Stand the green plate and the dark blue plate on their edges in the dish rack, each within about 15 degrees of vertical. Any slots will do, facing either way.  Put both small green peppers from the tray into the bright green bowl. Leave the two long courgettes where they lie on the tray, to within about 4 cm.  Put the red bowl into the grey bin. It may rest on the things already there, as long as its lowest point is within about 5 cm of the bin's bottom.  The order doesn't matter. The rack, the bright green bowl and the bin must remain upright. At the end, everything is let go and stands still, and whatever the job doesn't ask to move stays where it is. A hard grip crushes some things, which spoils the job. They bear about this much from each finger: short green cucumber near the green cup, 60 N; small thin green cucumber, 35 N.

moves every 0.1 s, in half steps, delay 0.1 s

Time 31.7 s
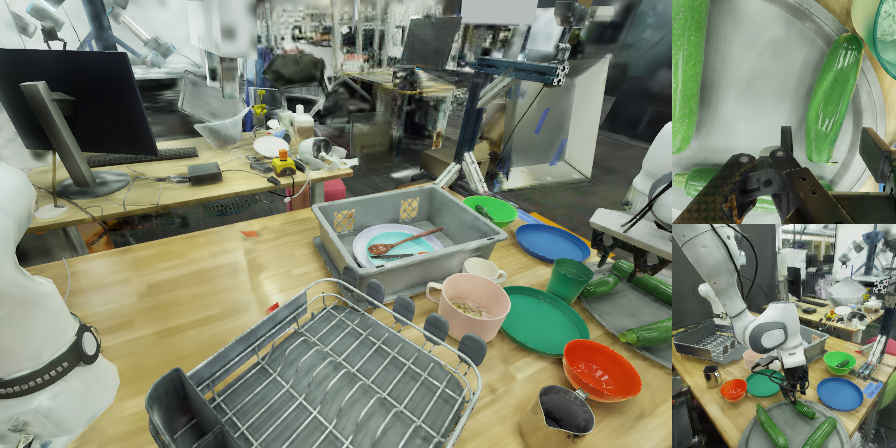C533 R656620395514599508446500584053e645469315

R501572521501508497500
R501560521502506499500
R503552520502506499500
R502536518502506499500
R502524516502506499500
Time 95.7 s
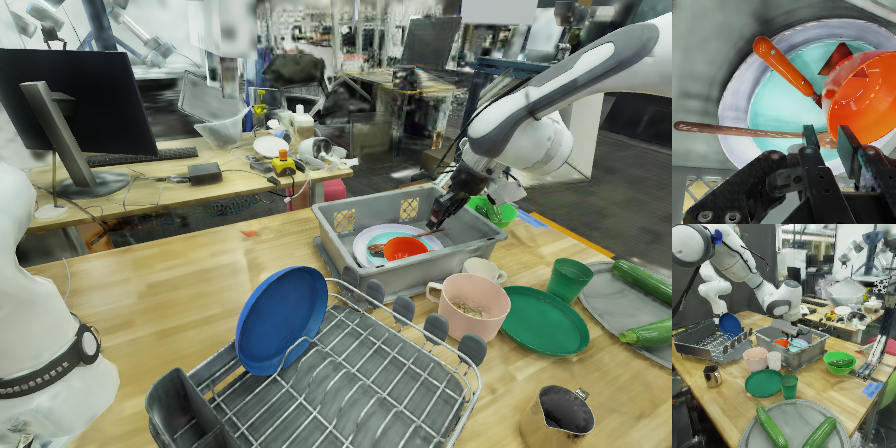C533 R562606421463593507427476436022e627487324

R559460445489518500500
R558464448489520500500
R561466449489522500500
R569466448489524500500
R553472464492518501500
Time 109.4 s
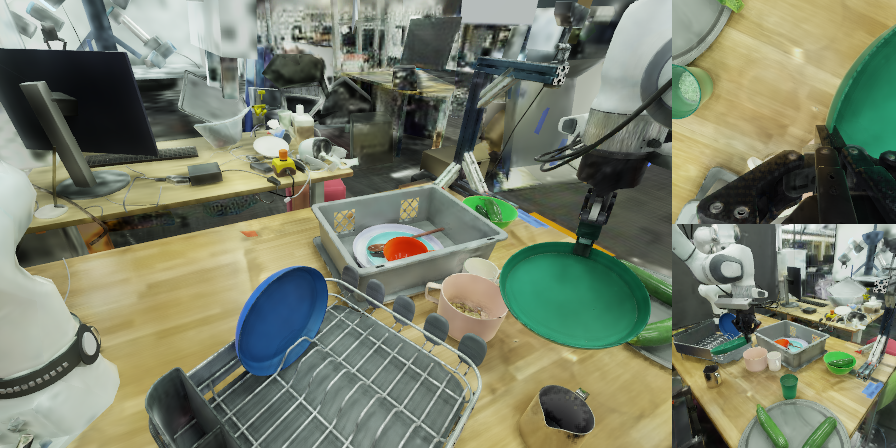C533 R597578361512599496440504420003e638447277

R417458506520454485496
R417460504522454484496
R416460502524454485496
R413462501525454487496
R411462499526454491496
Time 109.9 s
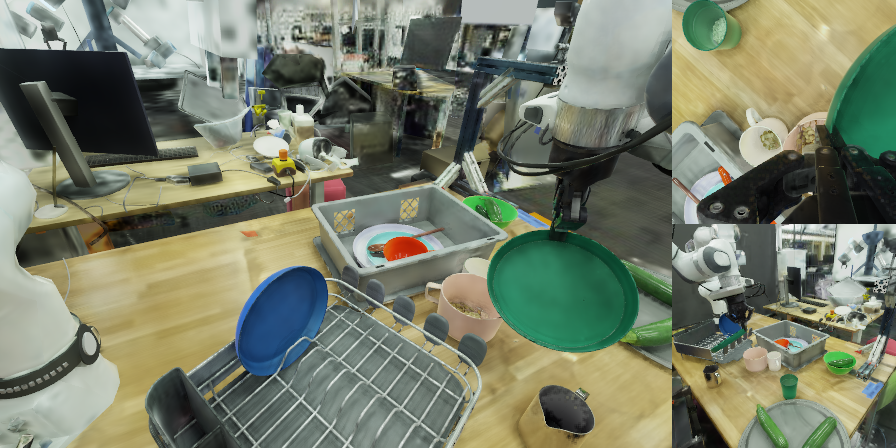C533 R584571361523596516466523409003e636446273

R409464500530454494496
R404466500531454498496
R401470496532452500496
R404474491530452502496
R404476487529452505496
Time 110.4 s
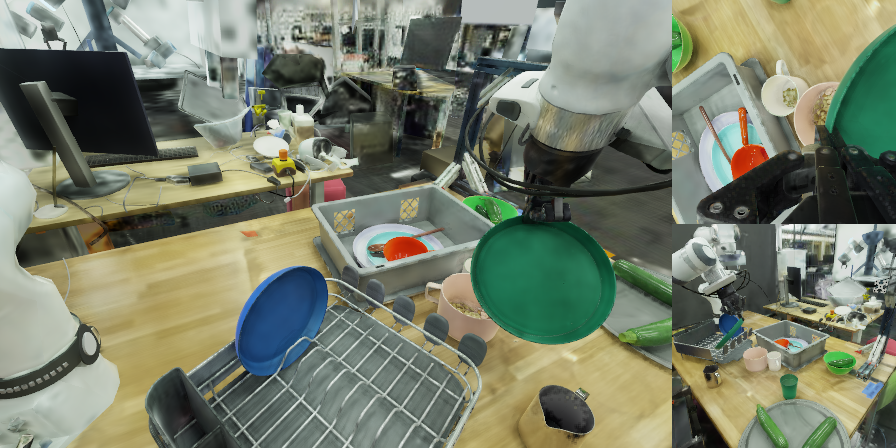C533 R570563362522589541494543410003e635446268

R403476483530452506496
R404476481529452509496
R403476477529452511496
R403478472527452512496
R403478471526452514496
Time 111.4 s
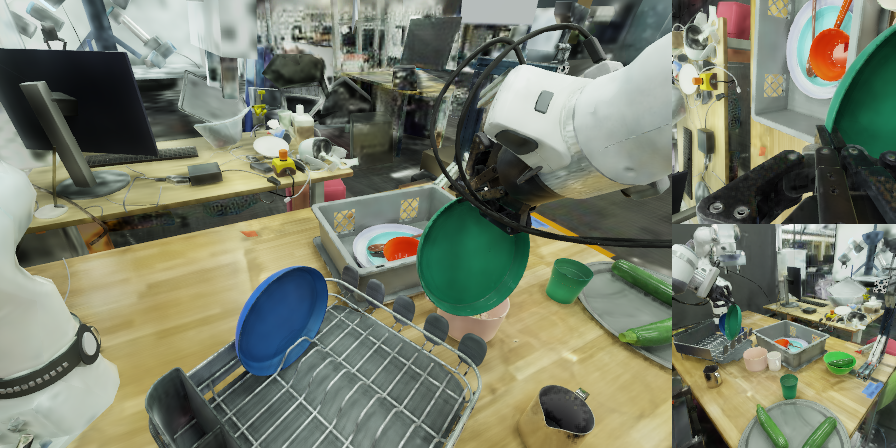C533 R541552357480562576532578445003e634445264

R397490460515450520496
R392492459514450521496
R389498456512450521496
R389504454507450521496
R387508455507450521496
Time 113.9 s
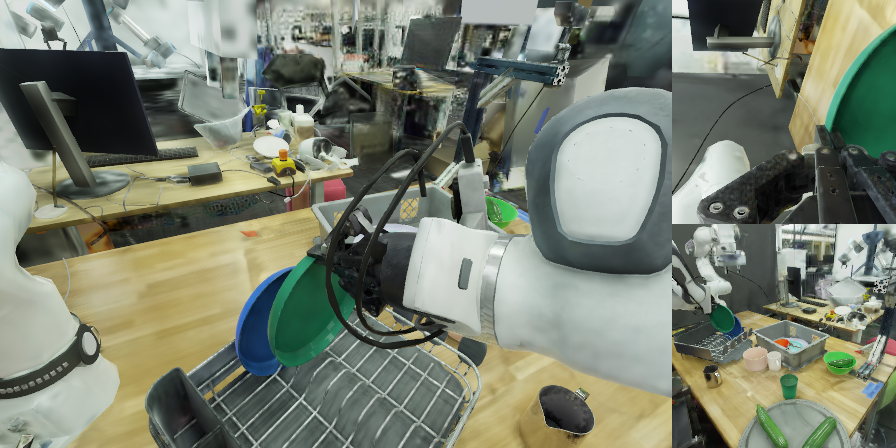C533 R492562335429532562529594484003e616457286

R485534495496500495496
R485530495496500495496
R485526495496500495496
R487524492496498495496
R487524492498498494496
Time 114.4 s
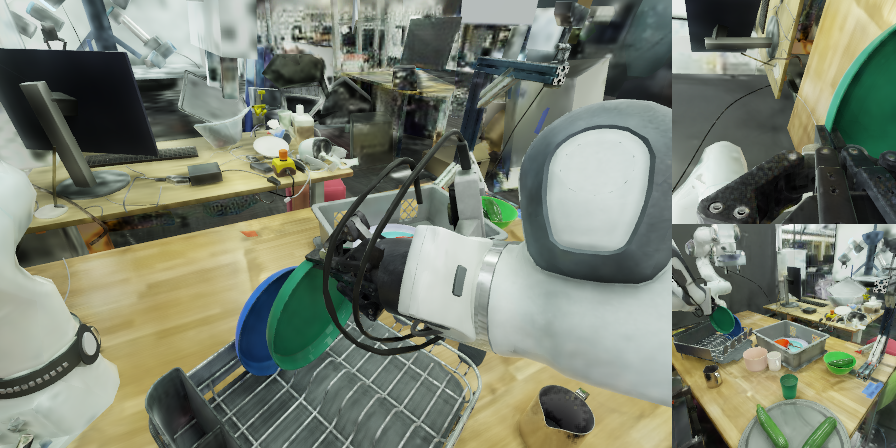C533 R491563335429533562529594484003e615458288

R489524493498500494496
R492518496
R496512499
hold
hold
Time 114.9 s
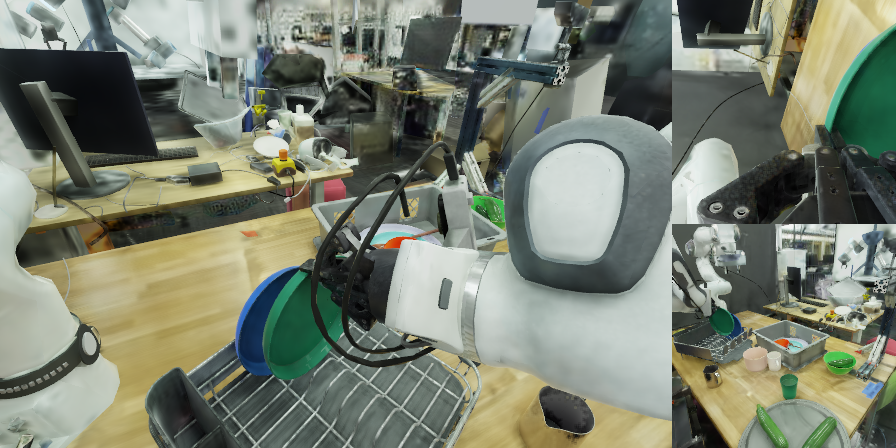C533 R489567334430535562531593483003e614460289

R504496499
R504494499
R503496497
R507494495501502504496
R509494495505506507496
R509496495505506507496
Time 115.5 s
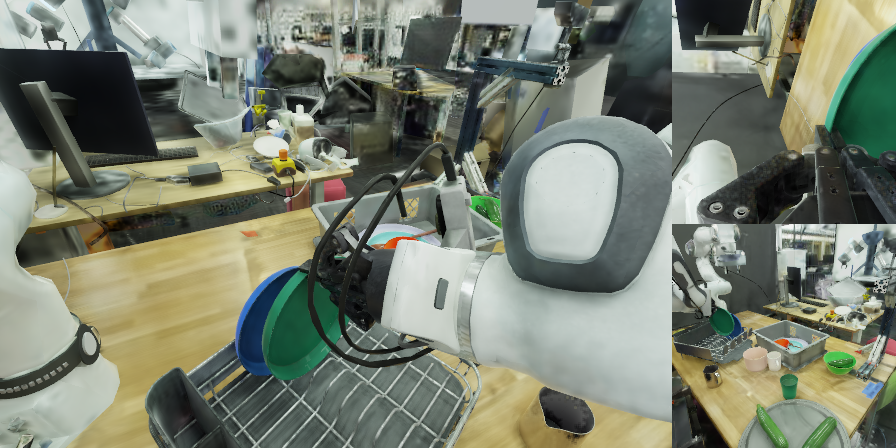C533 R489567334430535562531593483003e613460290

R511500494504504505496
R511506494
R510508499
R510514499
R508518499
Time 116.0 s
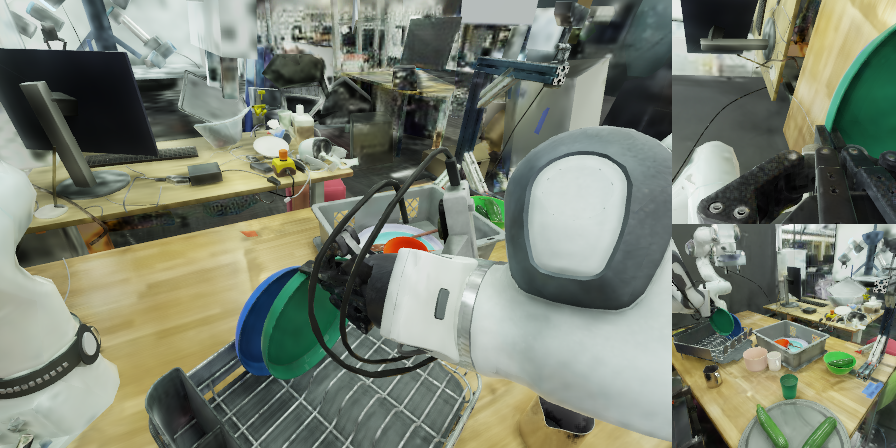C533 R490567334431533564530594484003e613460289

R508522499
R506524498
R504524499
R503522497
R503526497
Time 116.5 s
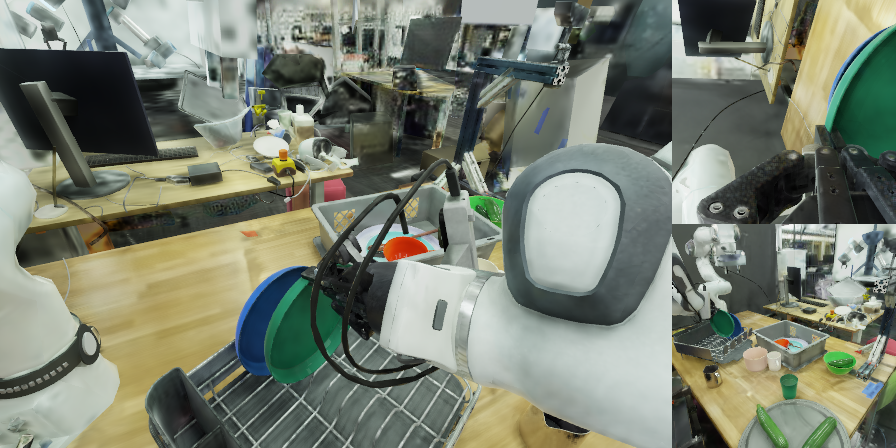C533 R490569334431533565530594484003e612461290

R503530497
R506536498
R506542498
R506546498
R508552497
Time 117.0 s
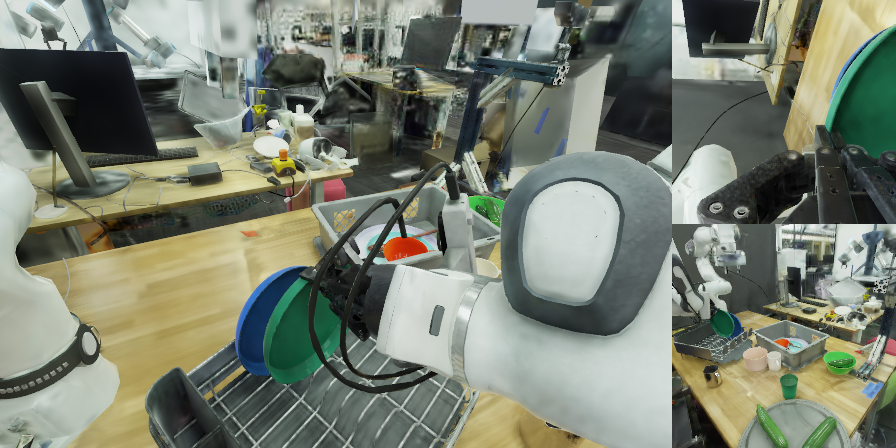C533 R489569334431531566529595485003e611462291

R500500500500500500496
hold
hold
hold
hold
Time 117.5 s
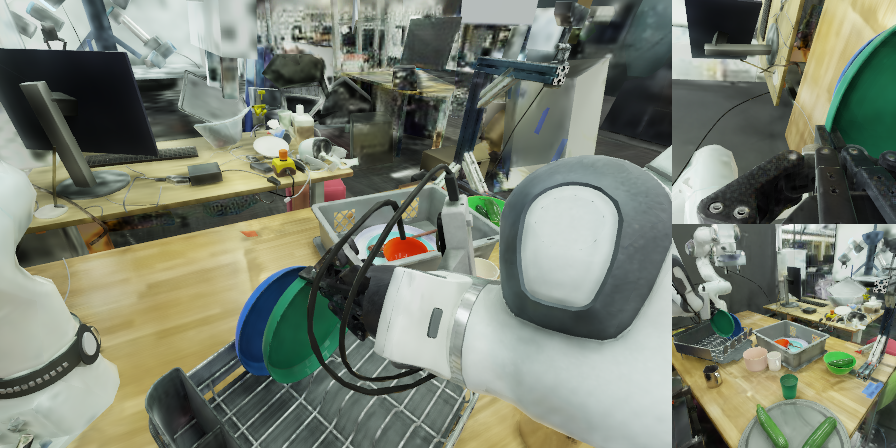C533 R489569334431531566528595486003e611462291

R498498501
R497496503
R496496501
R498498501
hold
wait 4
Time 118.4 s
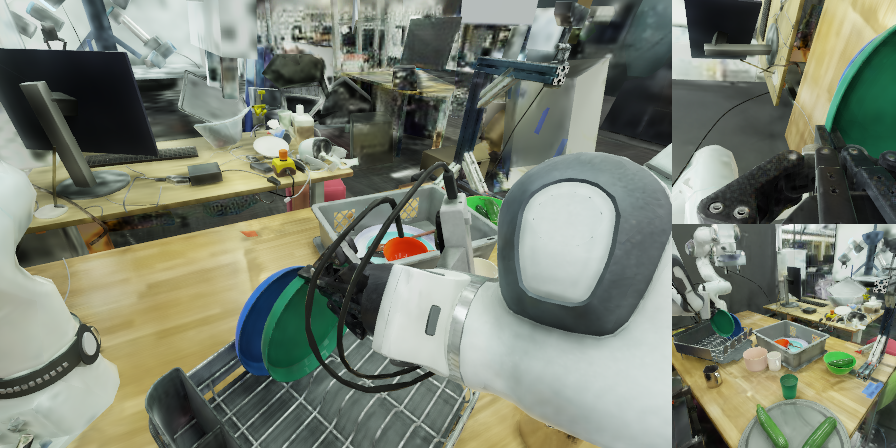C533 R489569334431531566529595485003e611462291

hold
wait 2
R497498503
R494496506
R494498506
R495500504
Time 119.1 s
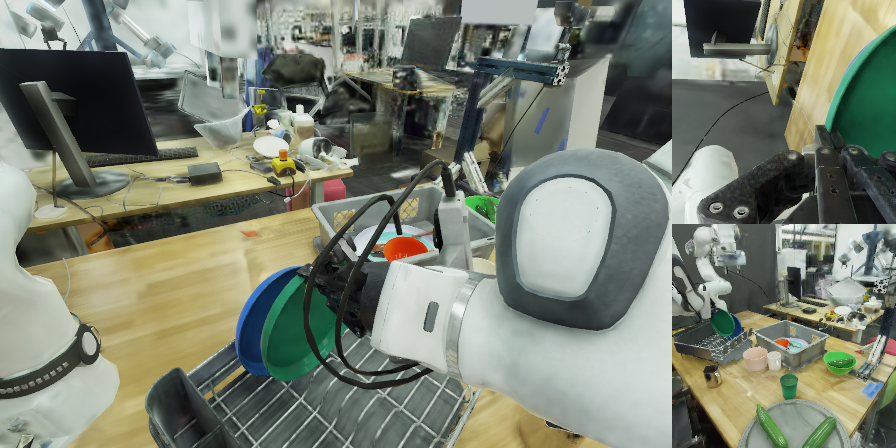C533 R489569335431531566529595485003e611462291

R496504501
R498508501
R498512501
R497514499
R497518499
R497524497
R497528497
R497530497
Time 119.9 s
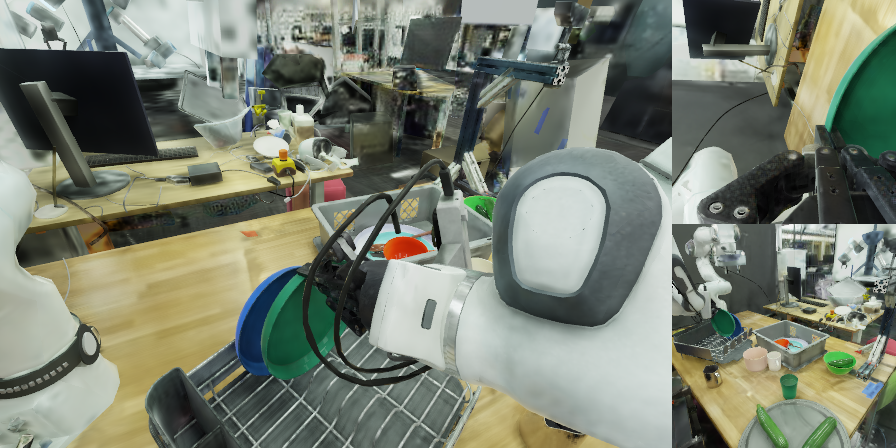C533 R489570335432532566529594485003e611462291

R495528498
R494526500
R494526500
R491526499504498505496
R491526499506498504496
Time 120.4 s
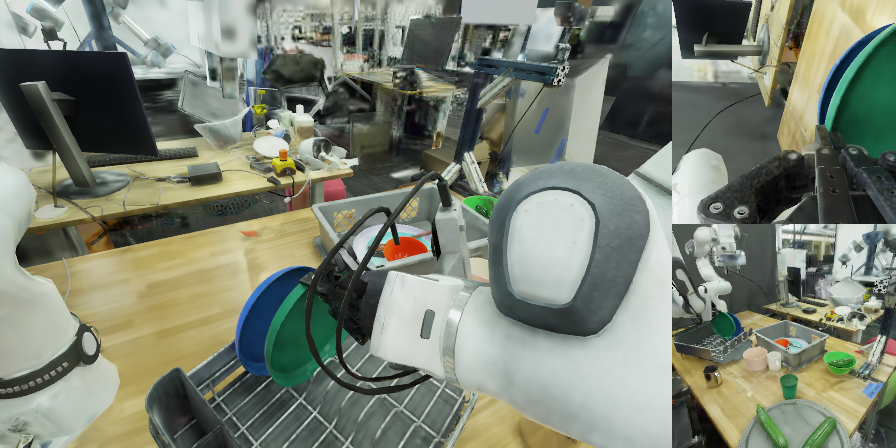C533 R490574335432534565531594483003e610464292

R490526497506498504496e477520506
R490524497504498505496e479518505
R489524498505498507496
R489524498503498508496
R490524497503500508496
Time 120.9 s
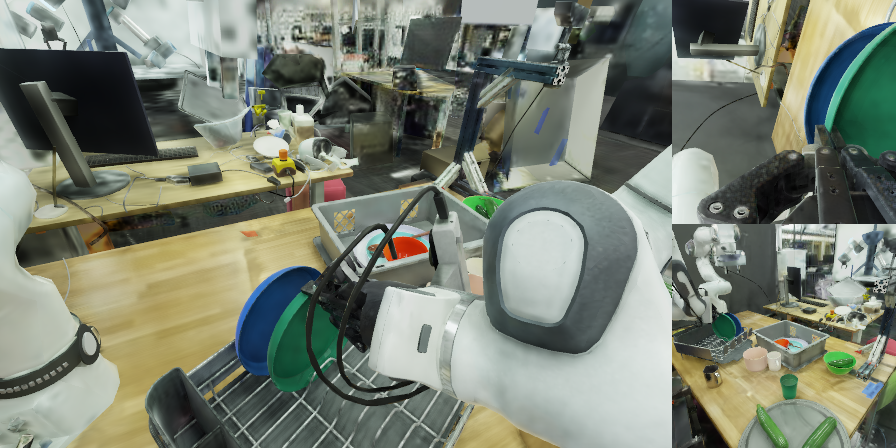C533 R490577335433534566532593485003e608465293

R491524499503500508496
R490524497503498508496
R490524497503498508496
R490518497501498510496
R490514497501498510496
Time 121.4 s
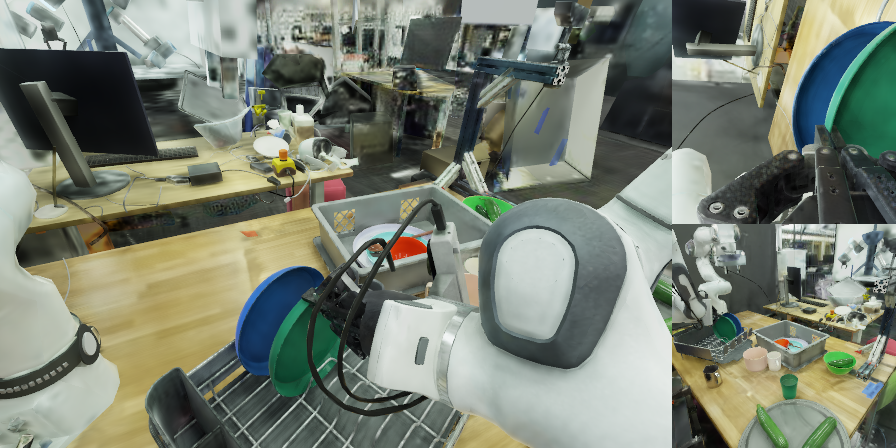C533 R490580335433534566532593485003e607467294

R491514499501500508496
R493514498501500508496
R493514498501500508496
R493512498501500508496
R500500500500500500496
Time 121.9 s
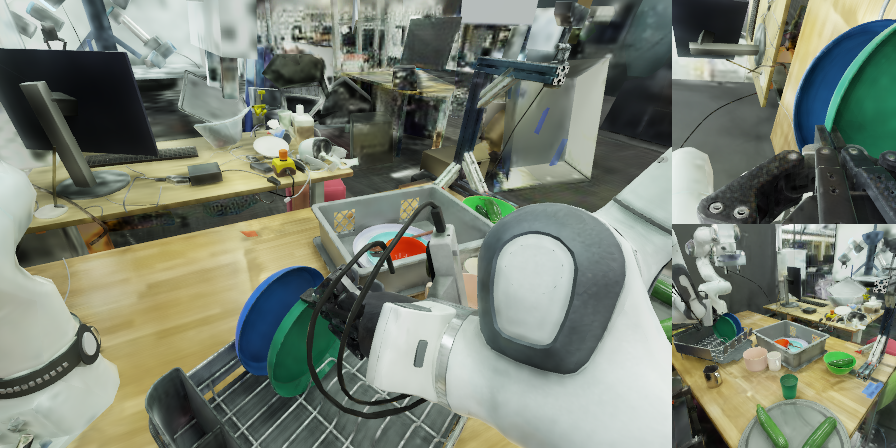C533 R489580335432532566530594486003e606467294

R500500500500500500496
hold
hold
R503500501499500498520
R503500501499500498520
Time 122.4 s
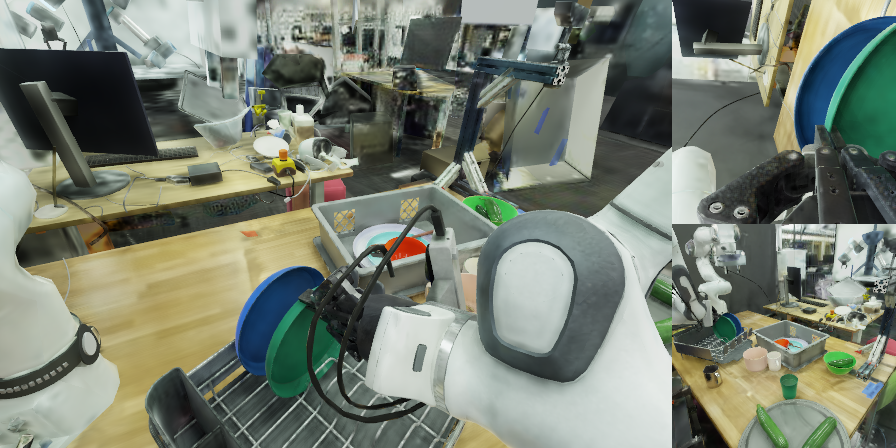C533 R489580335432531566530594486004e606468294

R503500501499500498519
R500498500500500500510
R499496498
R499496498
R499496498
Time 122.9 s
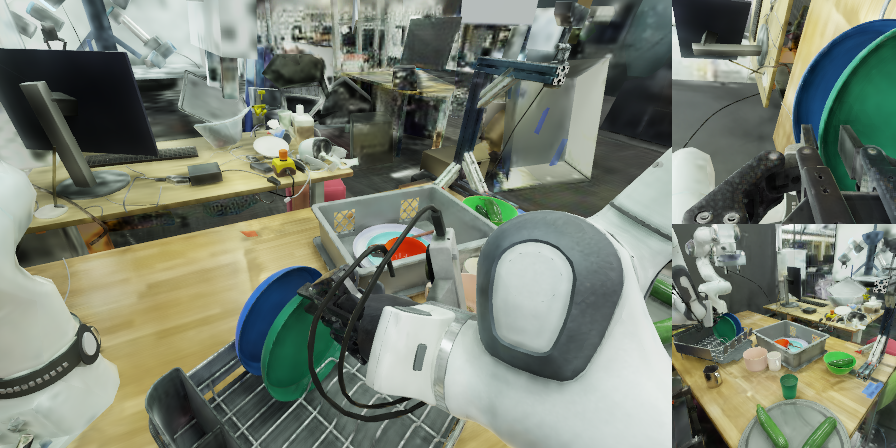C533 R489581335432531566530594486024e606468294

R499496498
R499496498
R499496498
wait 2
R517486483
R536476468
R560464471
R577456479
R582456492
R582460503
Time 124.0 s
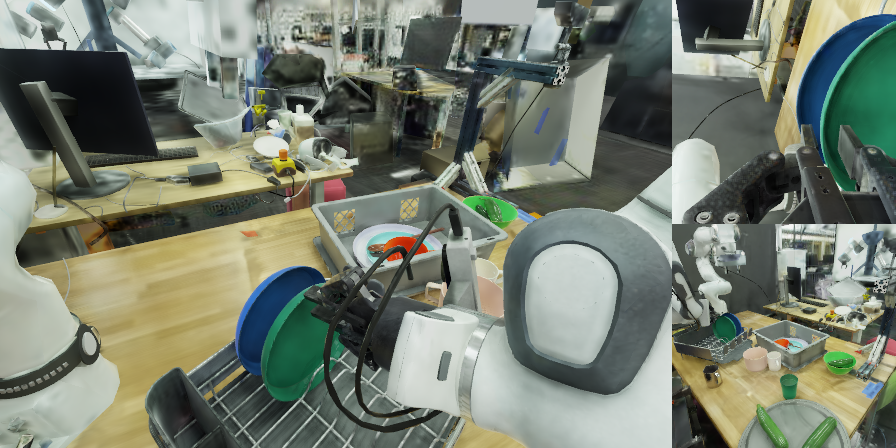C533 R494576331431531565530595487024e609463290

R572468506
R562474508
R551480507
R544484504
R537486504
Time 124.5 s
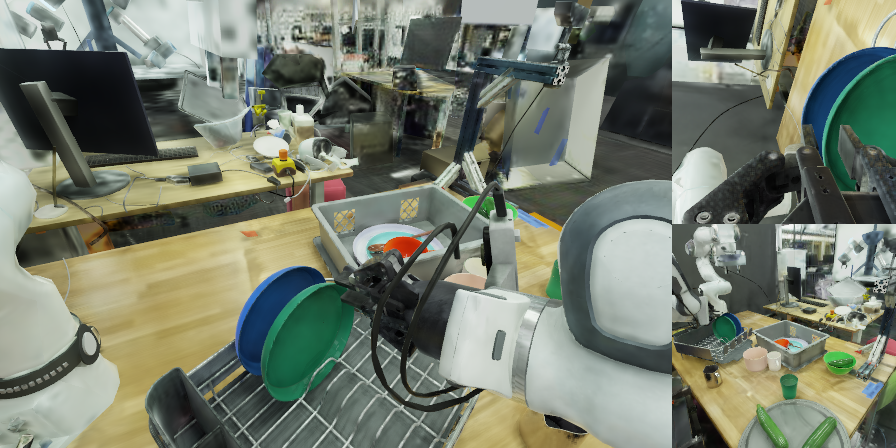C533 R502573333432531566530594487024e614458286

R535486503
R533486503
R530486502
R525488500
R521490499
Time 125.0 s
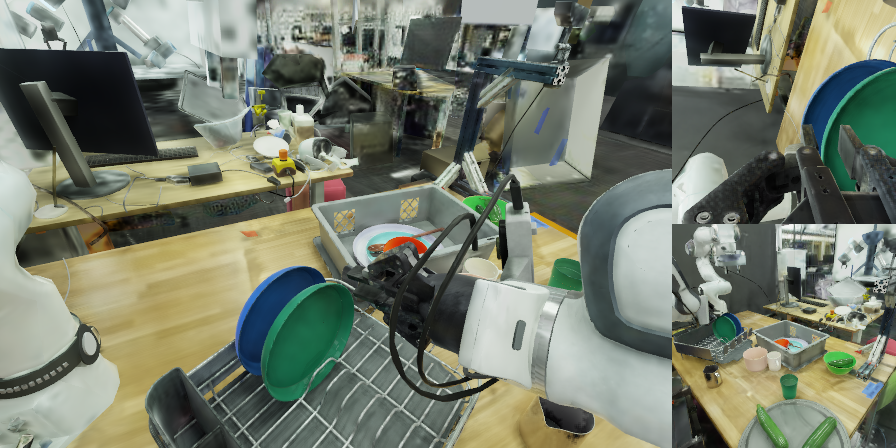C533 R506571334433531567530594486024e617456284

R516492498
R514494497
R512494498
R512494498
R510494499
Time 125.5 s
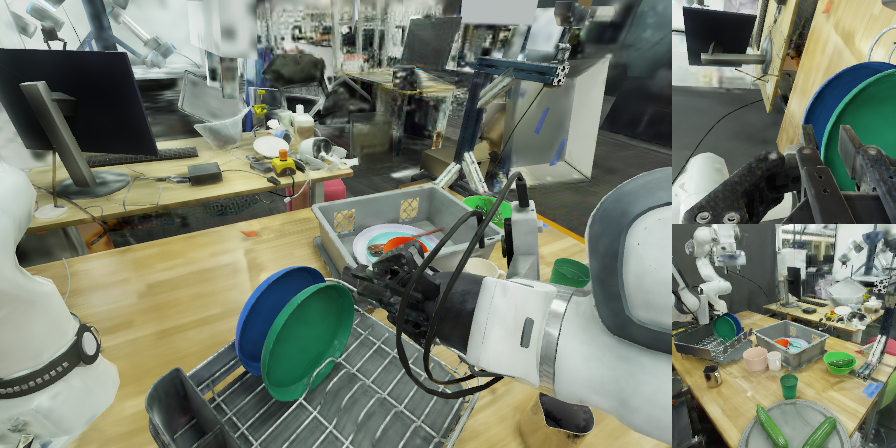C533 R507571334432531567530594486024e618455283

R508496499
R504496499
hold
hold
hold
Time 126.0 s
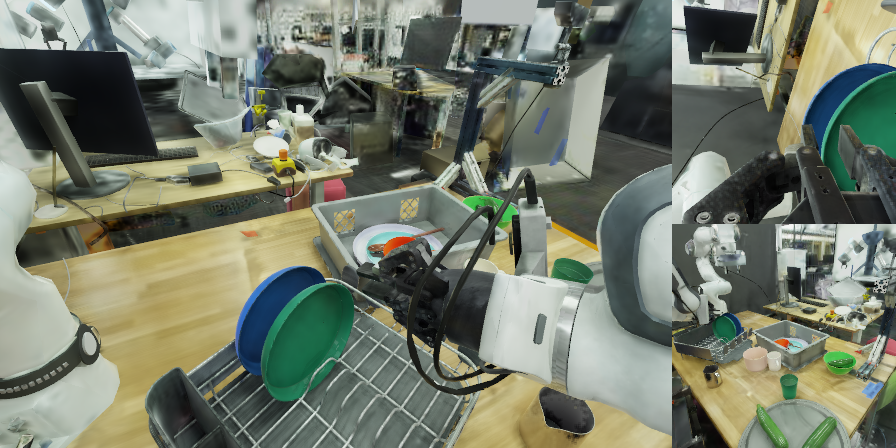C533 R508570333432531566530594486024e619454282

hold
hold
hold
hold
hold
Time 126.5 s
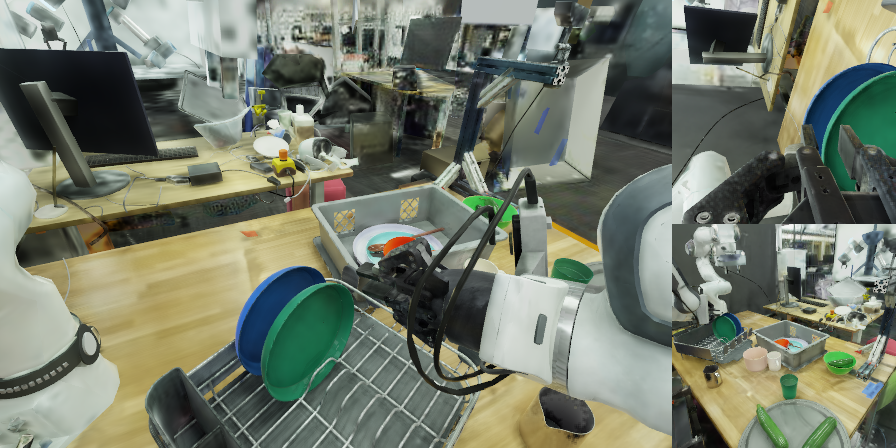C533 R508570333432531566530594486024e619454282

hold
hold
hold
hold
hold
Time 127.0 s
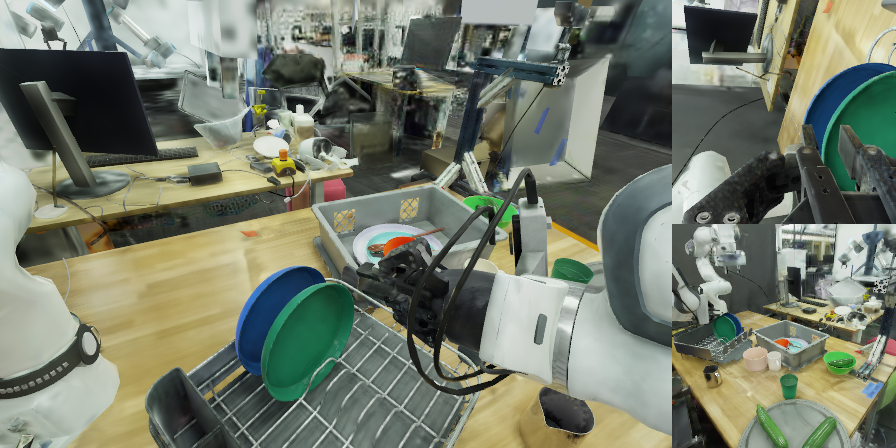C533 R508570333432531566530594486024e619454282

hold
hold
hold
hold
hold
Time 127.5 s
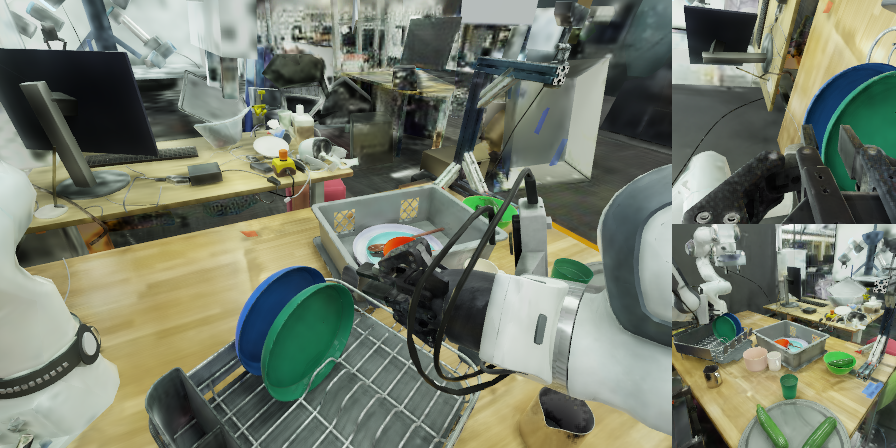C533 R508570333432531566530594486024e619454282

done
